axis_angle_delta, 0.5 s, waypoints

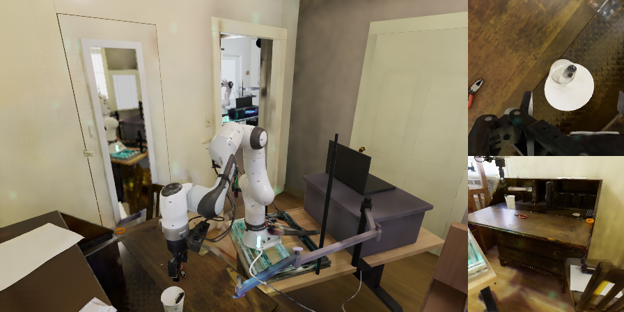R 438 347 225, -1 0 -100, 43 90 -1, 88. Camera 467 1097 940, -28 -90 -34, -95 30 0

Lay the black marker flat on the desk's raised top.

position: 0.6 0.9 0.0; rotation: 0.03 -0.63 -0.78 0.8
